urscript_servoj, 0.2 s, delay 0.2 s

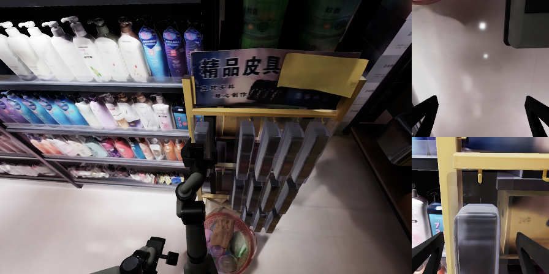R joints -26 -34 -14 -114 -26 56 4, 671 -3 994, 99 5 10, 5 -100 1, 73. L joints -54 72 -74 -142 -7 57 -58, 349 172 559, 0 -1 -100, -100 3 0, 90. Torso joints 280. Base. Camera 268 -92 1511, 63 11 -77, 13 -99 -4
servoj([-0.4612, -0.5994, -0.2444, -1.9928, -0.4602, 0.9859, 0.0622]) # right
rq_move(48) # right
servoj([-0.9490, 1.2624, -1.2961, -2.4739, -0.1189, 0.9991, -1.0154]) # left
rq_move(1) # left
set_torso([0.280])
set_base([0.000, 0.000, 0.0000])

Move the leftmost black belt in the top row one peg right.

servoj([-0.4797, -0.6085, -0.2167, -1.9522, -0.4591, 0.9556, 0.0560]) # right
rq_move(46) # right
set_base([0.000, 0.000, 0.0001])
